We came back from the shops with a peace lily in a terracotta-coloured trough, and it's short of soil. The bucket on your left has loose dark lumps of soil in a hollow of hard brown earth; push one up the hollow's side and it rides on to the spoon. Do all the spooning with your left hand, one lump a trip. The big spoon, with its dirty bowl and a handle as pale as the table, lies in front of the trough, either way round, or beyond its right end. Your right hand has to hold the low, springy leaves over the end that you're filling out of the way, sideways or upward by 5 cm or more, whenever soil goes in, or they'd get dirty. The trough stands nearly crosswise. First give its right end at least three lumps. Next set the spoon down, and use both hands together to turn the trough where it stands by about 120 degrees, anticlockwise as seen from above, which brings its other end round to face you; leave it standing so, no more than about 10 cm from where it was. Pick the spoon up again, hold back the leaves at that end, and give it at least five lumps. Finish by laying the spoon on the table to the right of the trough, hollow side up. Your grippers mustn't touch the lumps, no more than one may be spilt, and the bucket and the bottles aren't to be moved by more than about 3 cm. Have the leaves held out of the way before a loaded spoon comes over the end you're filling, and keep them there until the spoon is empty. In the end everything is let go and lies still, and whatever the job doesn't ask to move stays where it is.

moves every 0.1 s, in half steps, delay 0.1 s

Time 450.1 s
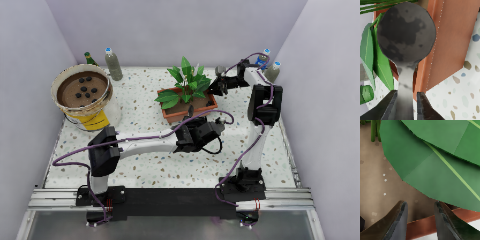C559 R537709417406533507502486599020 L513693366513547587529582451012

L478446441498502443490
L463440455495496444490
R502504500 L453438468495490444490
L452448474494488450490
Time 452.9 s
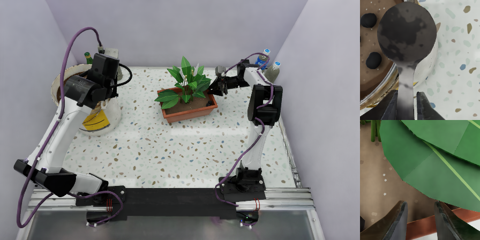C559 R537709417406533507502486599020 L434656377477560576597524510012

L432490539488482486490
L432492539488484488490
L432492539488484488490
L432500539486484489490
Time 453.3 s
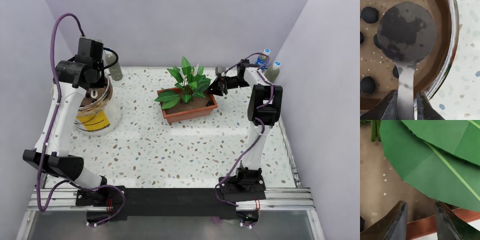C559 R537709417406533507502486599020 L421657384470567568595520523012

L437508536483486493490
L451512524485492493490
L467522515483496495490
L479522505484502497490
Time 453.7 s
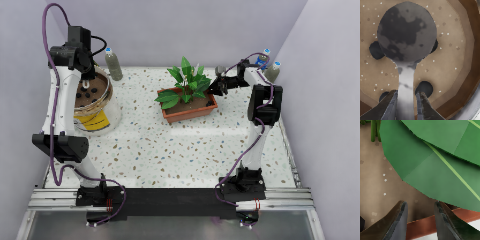C559 R537709417406533507502486599020 L410660391465574557593520531012

L485518504486502498490
L487514504490504498490
L489510504492504499490
L493506503496504499490
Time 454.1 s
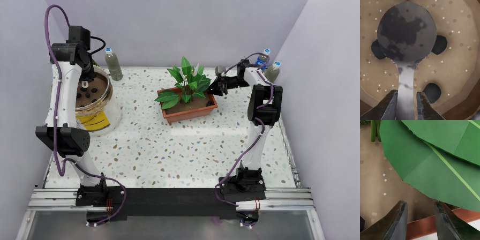C559 R537709417406533507502486599020 L408665392464579550592522531012

L496504501496504499490
L495506503
L495510503496504499490
L493514503494504499490
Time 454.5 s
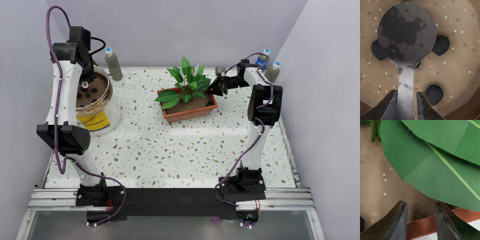C559 R537709417406533507502486599020 L407667392464580548592523531012

L495514503494504499490
L495514503494504499490
L498508502496504499490
L498504500
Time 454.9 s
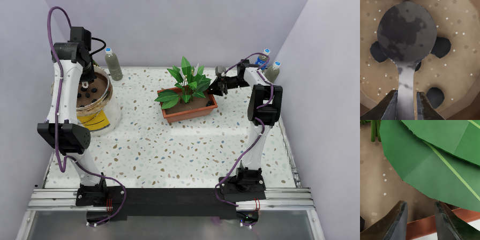C559 R537709417406533507502486599020 L407668393464581547592524530012

L498502498
hold
hold
hold
